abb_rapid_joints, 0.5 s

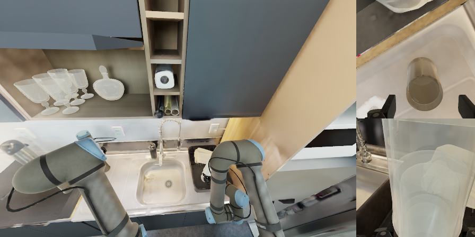R joints -87 -153 -142 82 108 -11, 483 -288 145, 80 34 -50, 39 -92 0, 66. L joints -53 -137 -82 -54 90 -23, 645 587 140, 0 -1 -100, 87 -50 0, 78. Camera 51 4 1042, 78 -8 -62, -8 -100 3
T_ROB_R: MoveAbsJ [-87.4,-153.0,-142.2,81.9,108.0,-11.0], vmax, fine, tool0;
T_ROB_R: g_MoveTo 65.7;
T_ROB_L: MoveAbsJ [-52.7,-136.5,-81.6,-53.7,90.1,-22.6], vmax, fine, tool0;
T_ROB_L: g_MoveTo 78.2;

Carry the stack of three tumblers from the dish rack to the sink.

T_ROB_R: MoveAbsJ [-87.5,-146.6,-144.8,78.2,108.2,-11.0], vmax, fine, tool0;
T_ROB_R: g_MoveTo 25.2;
T_ROB_L: g_MoveTo 78.3;
